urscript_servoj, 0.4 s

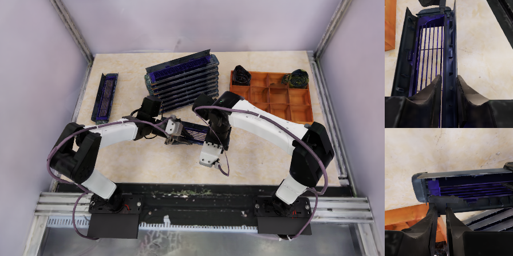R joints 52 92 80 -75 -4 -113, 212 -76 147, -4 9 -100, 27 96 7, 11. L joints -27 90 42 0 66 56, 224 27 105, -19 -94 -30, -96 24 -16, 18. Camera -184 -40 956, 48 6 -88, 3 -100 -6
servoj([0.9029, 1.6105, 1.3895, -1.3010, -0.0624, -1.9735]) # right
rq_move(223) # right
servoj([-0.4779, 1.5675, 0.7273, -0.0047, 1.1517, 0.9749]) # left
rq_move(201) # left

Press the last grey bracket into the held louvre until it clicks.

servoj([0.9041, 1.5866, 1.3551, -1.3052, -0.0630, -1.9891]) # right
rq_move(240) # right
servoj([-0.4779, 1.5676, 0.7285, -0.0047, 1.1556, 0.9782]) # left
rq_move(255) # left
